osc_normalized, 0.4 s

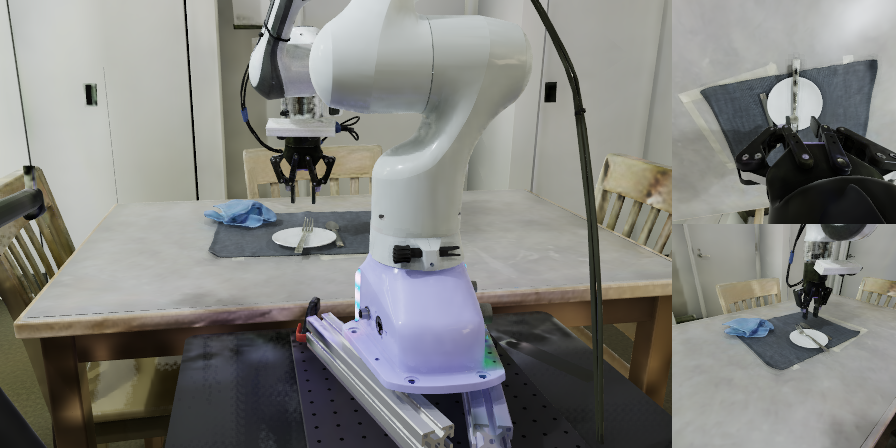R 540 89 102, 0 0 -100, 23 97 0, 40. Camera -677 201 401, 95 -14 -28, -15 -99 0

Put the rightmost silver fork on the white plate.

done
